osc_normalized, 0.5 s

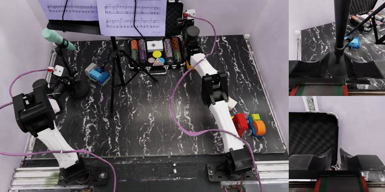R 766 -163 144, 97 14 18, 14 -99 0, 30. L 448 385 80, 90 -40 -17, -41 -91 0, 55. Camera -176 22 945, 51 2 -86, -2 -100 -4

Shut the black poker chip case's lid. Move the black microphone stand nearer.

[-0.003, 0.013, -0.011, 0.004, 0.001, -0.001, 0.42, -0.001, 0.000, 0.002, 0.006, 0.001, 0.009, -0.10]
